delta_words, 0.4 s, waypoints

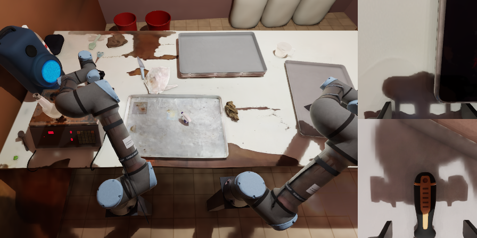R 954 1011 580, 0 100 0, -94 0 -33, 88. L -633 1066 855, -25 97 -4, 12 -1 -99, 88. Camera 1069, 0 87 49, 100 0 0

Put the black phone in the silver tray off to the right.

R right 0 L right 63 up 7 away 8 tipaway 0 open 1
